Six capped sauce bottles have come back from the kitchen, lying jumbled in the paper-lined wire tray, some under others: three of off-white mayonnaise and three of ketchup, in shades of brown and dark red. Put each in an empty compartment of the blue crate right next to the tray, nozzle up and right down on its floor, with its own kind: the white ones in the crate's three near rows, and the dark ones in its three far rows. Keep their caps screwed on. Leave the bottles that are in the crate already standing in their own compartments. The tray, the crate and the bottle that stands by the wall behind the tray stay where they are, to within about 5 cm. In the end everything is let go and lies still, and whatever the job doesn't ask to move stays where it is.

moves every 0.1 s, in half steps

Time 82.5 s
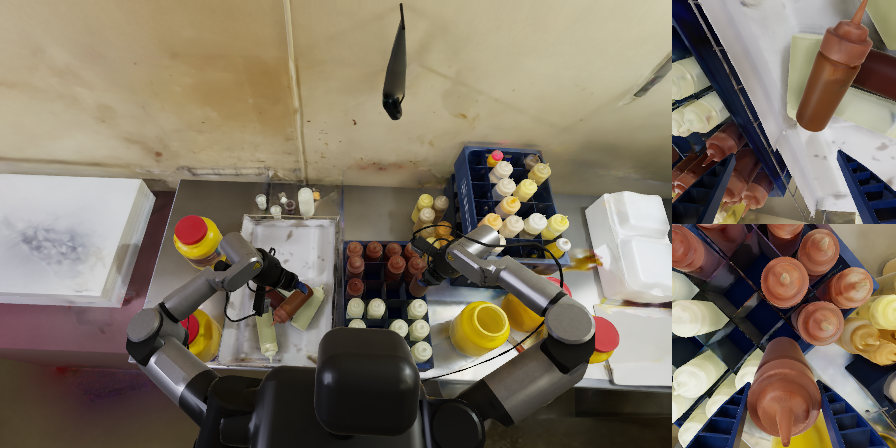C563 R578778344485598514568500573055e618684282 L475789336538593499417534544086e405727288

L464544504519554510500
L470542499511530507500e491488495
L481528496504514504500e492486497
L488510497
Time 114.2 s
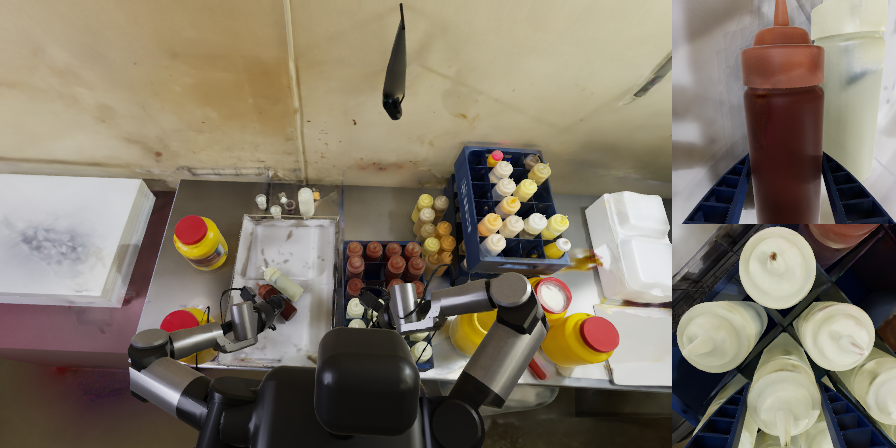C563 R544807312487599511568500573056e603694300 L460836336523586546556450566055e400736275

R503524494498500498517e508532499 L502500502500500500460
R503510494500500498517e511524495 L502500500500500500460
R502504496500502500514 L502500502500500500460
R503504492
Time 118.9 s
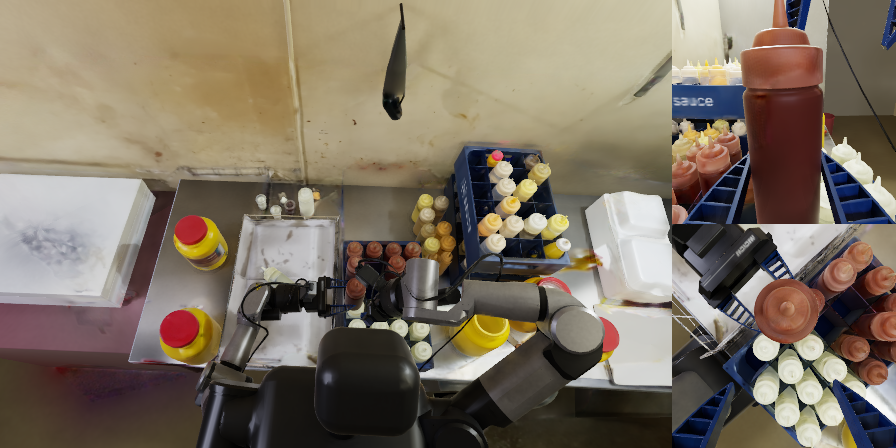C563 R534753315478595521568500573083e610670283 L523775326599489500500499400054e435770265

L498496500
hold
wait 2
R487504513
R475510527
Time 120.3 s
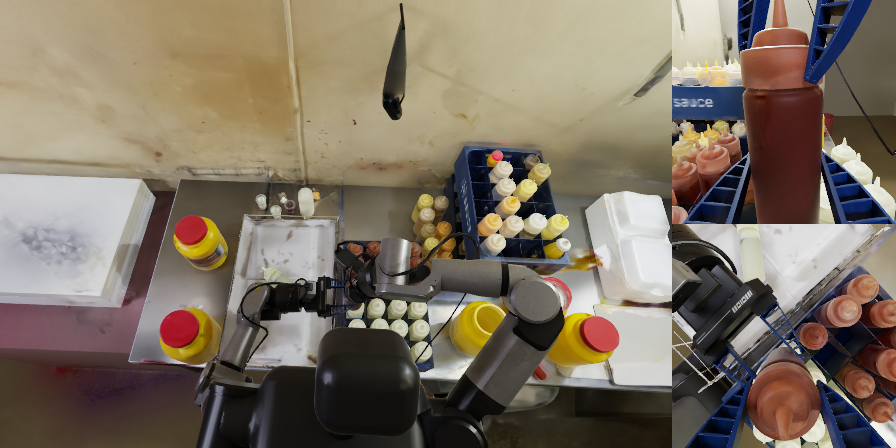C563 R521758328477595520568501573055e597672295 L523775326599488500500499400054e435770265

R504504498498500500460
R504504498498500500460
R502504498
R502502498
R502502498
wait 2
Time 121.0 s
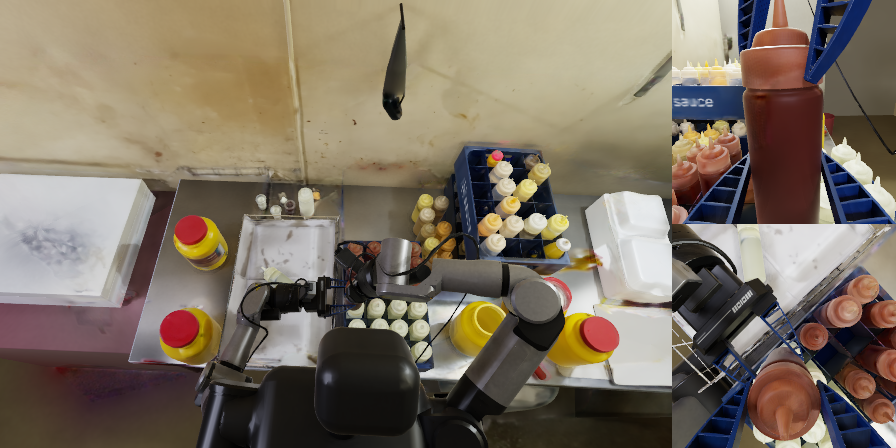C563 R521758328476595520568501573055e597672295 L523775326599488500500499400054e435770265

L500500502500500500533
L498500502500500500533
R518498514 L476498501502500502526
R528490533 L453500497500500502507
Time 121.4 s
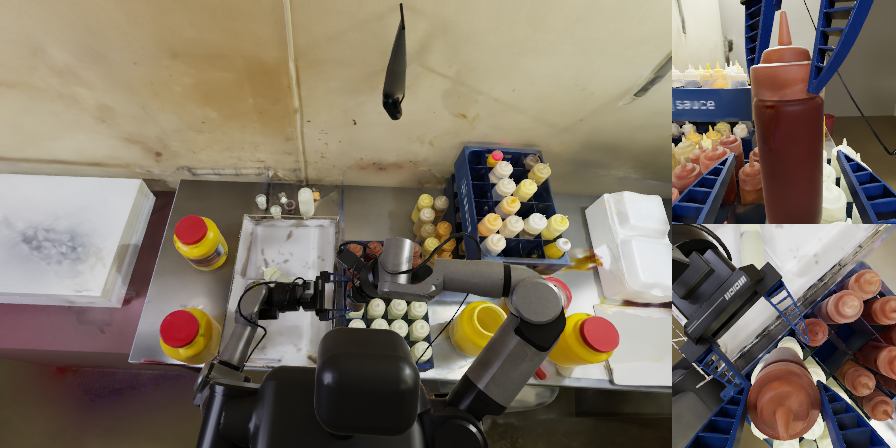C563 R524759328477595519567501574055e599673295 L520773327599488500500500400085e432769264

R557488556 L422504509502486534500e406468470
R576486570 L407510514505474566500e362440457
R585508579504506502490 L415516515523476582500
R581532576504506502490 L430524524534480591500
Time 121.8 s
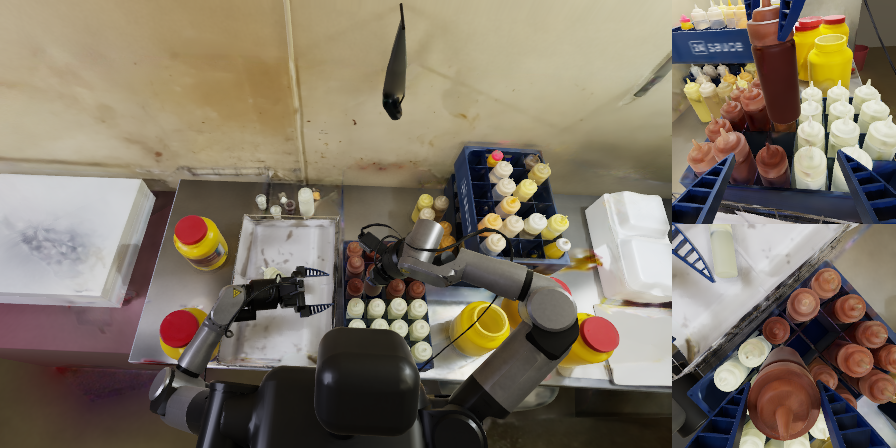C563 R539760341477595520567501574055e606677292 L502776332592534519516512402086e411757261

R551570545 L443526530544496590493
R521594522 L449526534552512589493
R500582500 L454526539551528583500
R498556498 L460524537551540579500
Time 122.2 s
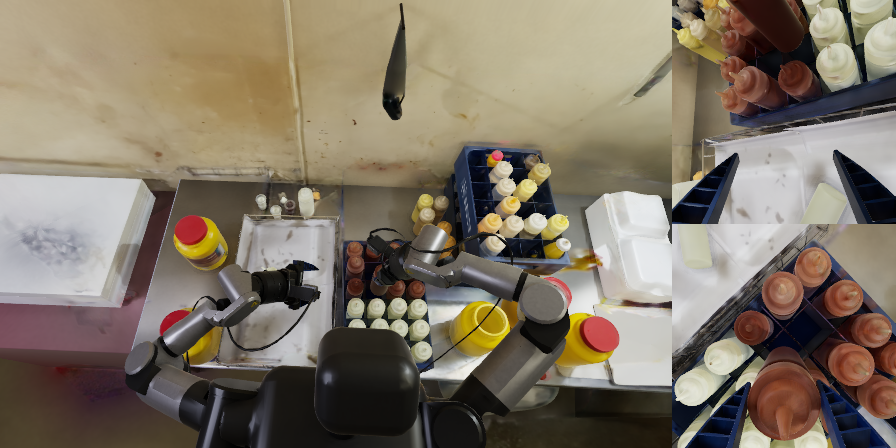C563 R544776345477595521569501573055e608684293 L491782340560574532485550414079e402741273

R496522502 L460522539547550575500e520466570
R498504502 L464522534542558572500e521466564
R497496506 L466520536538562566500
R497496506 L463522530531568565500
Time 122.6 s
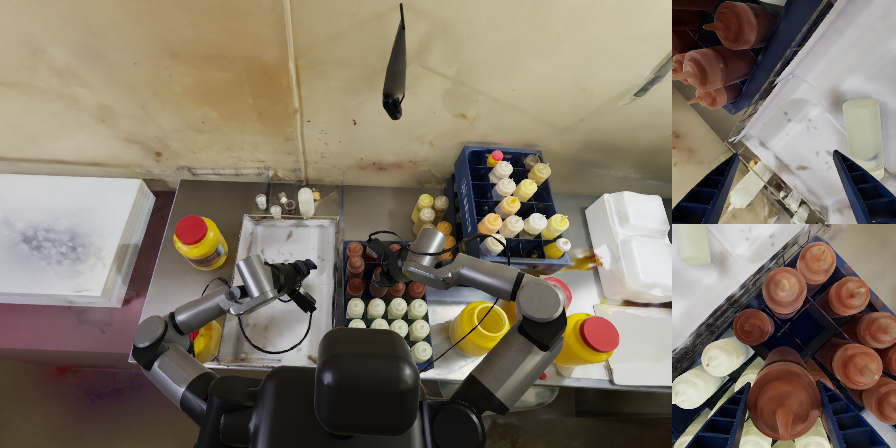C563 R544778344477595520568501573055e607685294 L484786347533587536426548453079e406734286

R497496506 L463522528527572561500
R498496504 L465522526523576560500
R498496504 L464522522518578556500e510456531
R498496504 L464522520516580555500e509458525
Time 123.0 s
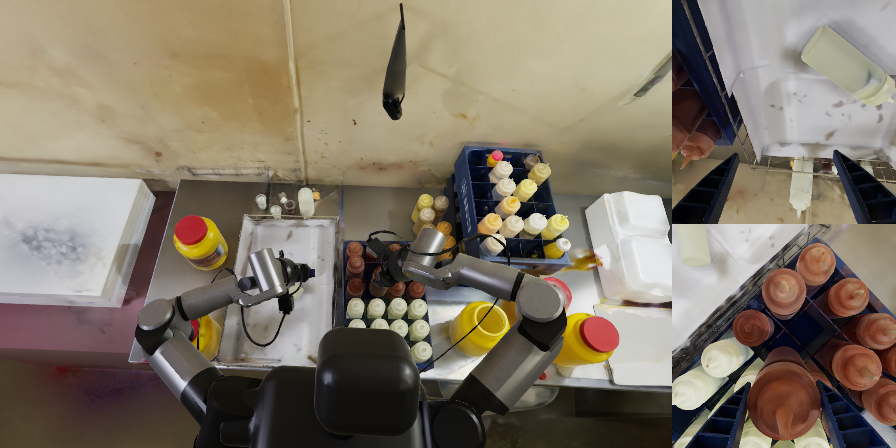C563 R544778345477595521568501573055e607685294 L478791351517591537402513513079e409726293

R498496504 L464524518514580553500
L467524514512582551500
L467524510510584549500
L469524508507584547500
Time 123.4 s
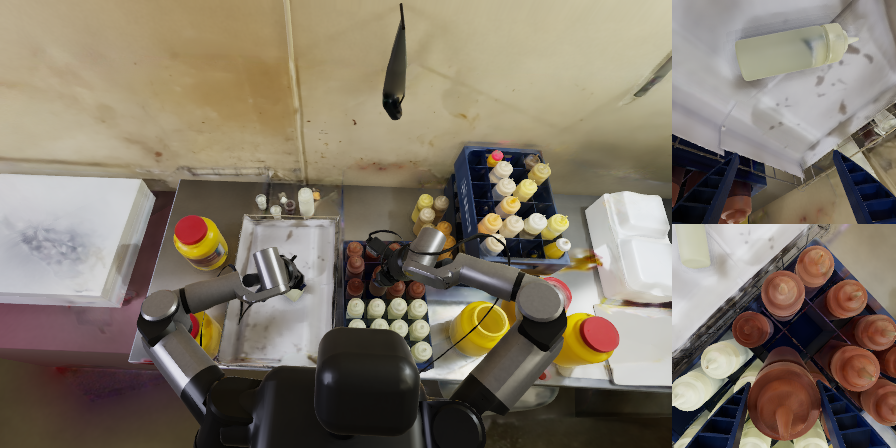C563 R544778345477595521568501573055e607685294 L472795353507593537432477570079e410721296

L470524503505586544500
L470524501505586544500
L469526495505586544500
L473526493503588542500
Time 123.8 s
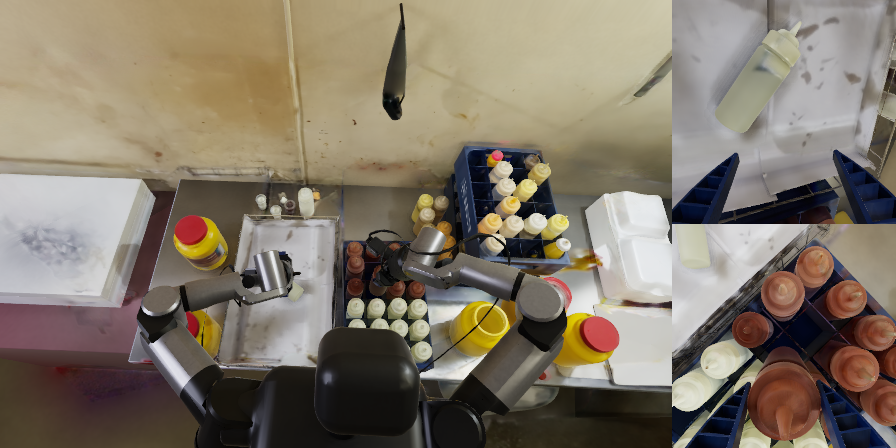C563 R544778345477595521568500573055e607685294 L468800353503593537501462593079e410718297

L474528487502584540500
L474530481502580536500
L477532472499558526500
L477530472500534516500
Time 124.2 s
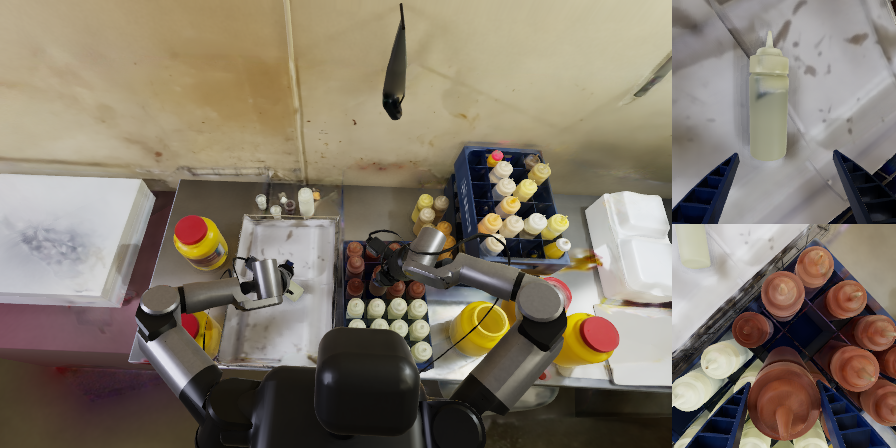C563 R544777345477595521568500573055e607685294 L464806349501593538553468578079e409716296

L486518483501516508500
L489510493
L494502501
L494502501
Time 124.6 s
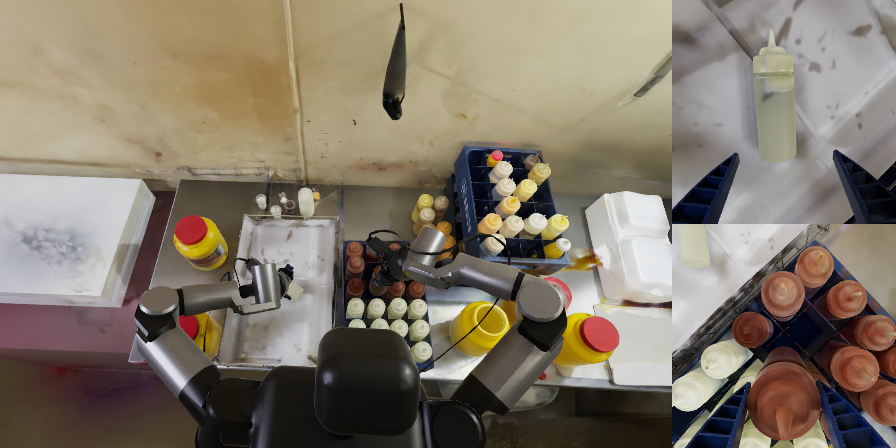C563 R544777345477595521568500573055e607685294 L463807347501593538557468576079e408716296

L494502501
L494502501
L494502501
L496502500
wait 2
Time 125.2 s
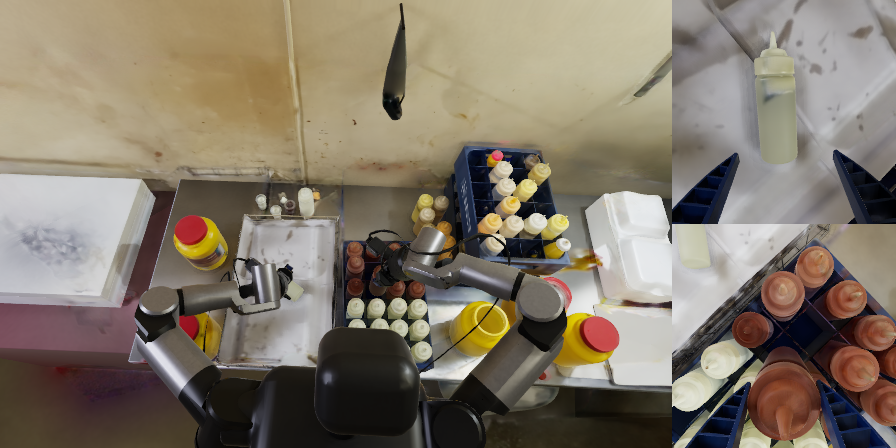C563 R544777345477595521568500573055e607685294 L463808347501593538557469576079e408717296

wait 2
R500516500 L500524504
R500532500502500502490 L501546508
R502546498 L503574510500498502500
R503550492 L504590516
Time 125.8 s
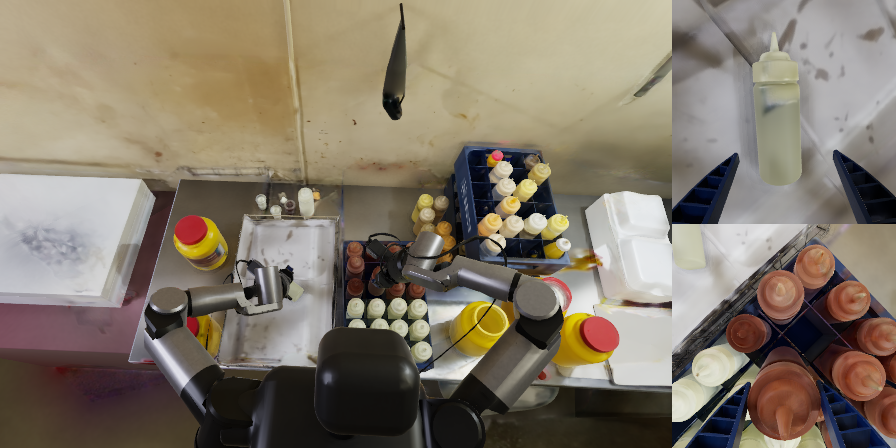C563 R543782346476594523568500573055e607687295 L462816350499592539557468576079e411721297

R501554494 L503578512498498502500
R502558496 L500558514
R503566494 L504544518
R503574494 L502542514
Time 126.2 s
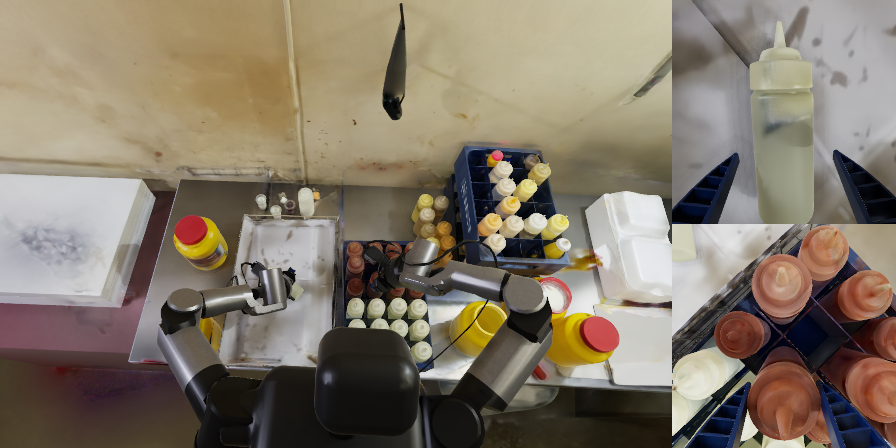C563 R543793346476594523568500573055e606692297 L462830353498592538557469577079e416729298

R503576494 L502538514
R503576492 L502536514
R503560494 L503522508500500500460
R503546494 L504508500500500500460e509490511
